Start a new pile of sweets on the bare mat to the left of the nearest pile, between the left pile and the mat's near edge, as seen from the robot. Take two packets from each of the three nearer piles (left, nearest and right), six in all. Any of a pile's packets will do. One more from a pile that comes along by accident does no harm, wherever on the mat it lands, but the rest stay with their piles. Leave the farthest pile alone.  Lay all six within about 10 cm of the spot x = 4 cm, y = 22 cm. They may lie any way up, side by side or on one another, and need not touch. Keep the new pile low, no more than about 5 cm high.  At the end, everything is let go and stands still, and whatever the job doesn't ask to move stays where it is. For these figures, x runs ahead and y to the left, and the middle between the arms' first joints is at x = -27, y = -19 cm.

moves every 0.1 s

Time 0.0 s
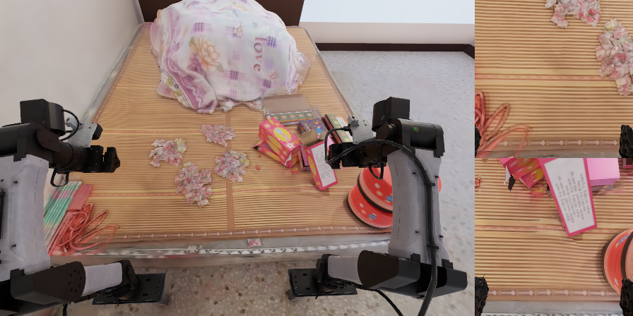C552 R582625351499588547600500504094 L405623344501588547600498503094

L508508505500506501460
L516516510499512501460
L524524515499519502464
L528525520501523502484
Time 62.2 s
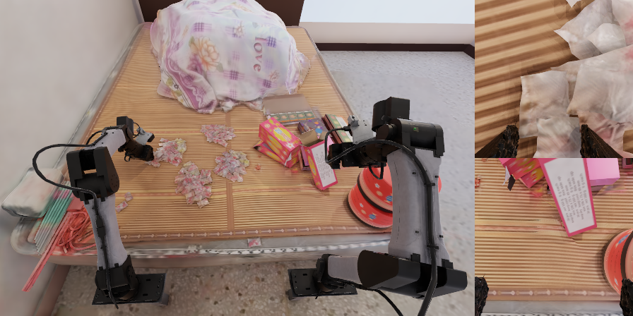C552 R582625351499588547600500504094 L399696407515594531597493475044

L501506499
L502505499
L502505499499501500495
L501505500499501500495
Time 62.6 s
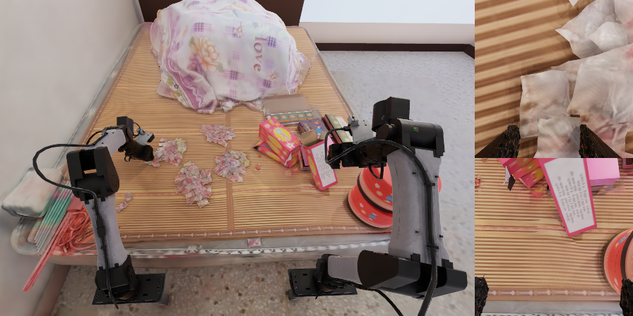C552 R582625351499588547600500504094 L399697407514594531597494475041

L502505500499501499495
L502505500500501499495
L502504500500501499495
L502504499499501499495
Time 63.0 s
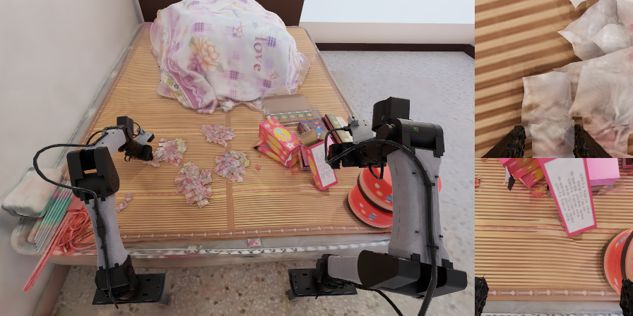C552 R582625351499588547600500504094 L399697408514594531597494475034

L503504497499501499495
L503504498499501499495
L503504498499501499495
L503504497499501499495
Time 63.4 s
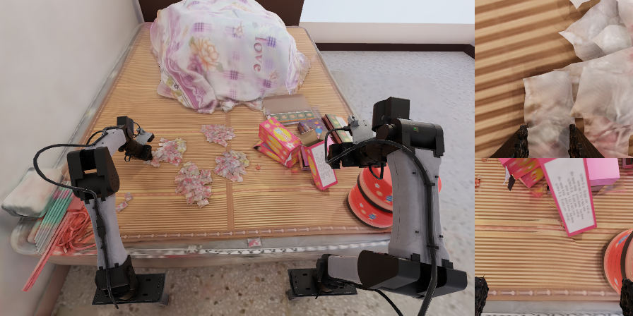C552 R582625351499588547600500504094 L399697408513594532597494475028

L503504497499501499495
L503504498499501499495
L503504497499501499495
L503500498500501499508
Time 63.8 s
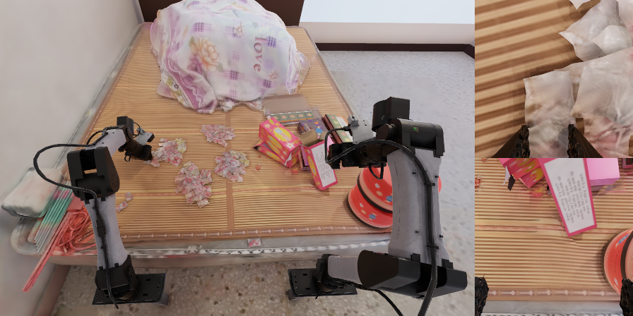C552 R582625351499588547600500504094 L399697408513594532597494475027

L503495499
L502488500502501499500
L502480502504501500500
L501470505507501500500
L501460506509501500500
L501455506510501501500
L501449506511501501500
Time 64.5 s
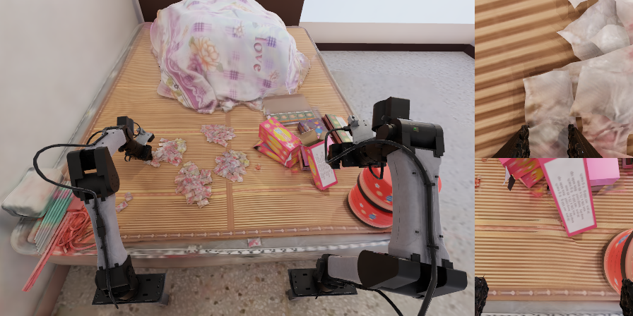C552 R582625351499588547600500504094 L399697407514594531597494475027

L500447507511500501500
L499447508511500501500
L498452507510500501500
L498456507510500501500
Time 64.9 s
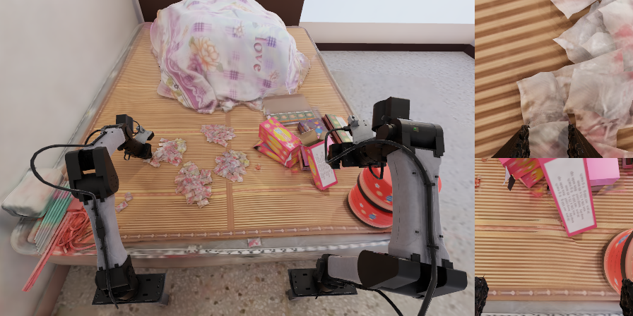C552 R582625351499588547600500504094 L400694408514593533597495475027

L498457507510500501500
L498457507510500501500
L498457507510500501500
L498457507510500501500
